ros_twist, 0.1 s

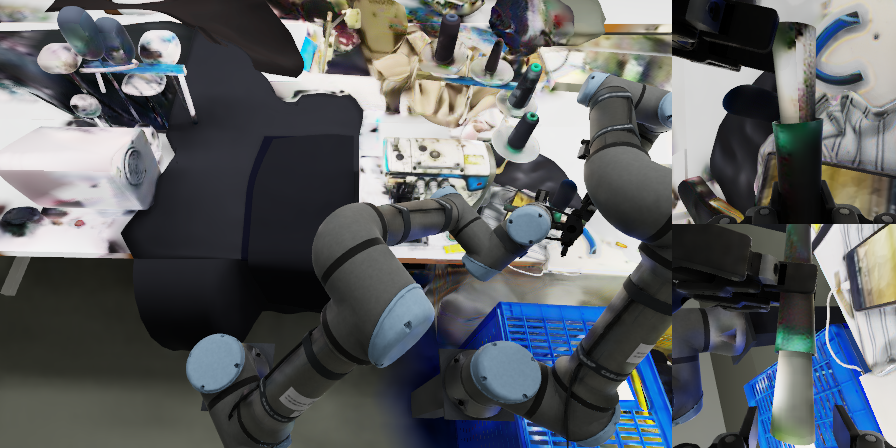R 386 -566 165, -68 46 -57, 47 -31 -82, 54. L 408 -471 136, 50 -46 -73, -75 18 -64, 27. Camera -129 25 1067, 47 3 -88, 3 -100 -2

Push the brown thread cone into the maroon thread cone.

right_twist: {linear: {x: 0.169, y: 0.011, z: 0.155}, angular: {x: -0.03, y: -0.58, z: 0.92}}
right_gripper: {position: 0.063}
left_twist: {linear: {x: -0.032, y: -0.052, z: -0.004}, angular: {x: 0.41, y: -0.06, z: -0.85}}
left_gripper: {position: 0.000}
